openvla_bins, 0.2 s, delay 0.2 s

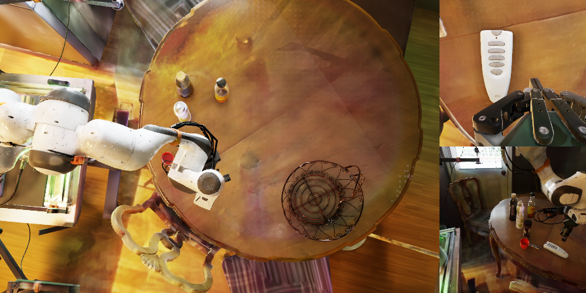R -19 142 1378, 3 9 100, 93 -35 0, 0. Camera 1444, 0 -12 -99

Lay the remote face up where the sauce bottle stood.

115 127 128 127 126 130 126
